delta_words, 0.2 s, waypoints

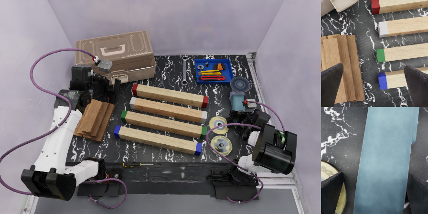R 384 925 470, -8 51 85, 100 4 6, 90. L -230 685 476, 27 65 71, 94 0 -35, 91. Camera 947, -1 86 51, 100 2 0

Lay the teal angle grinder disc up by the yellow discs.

R right 13 up 45 away 1 tipnear 2 cw 4 tipright 2 open 1 L right 0 close 1
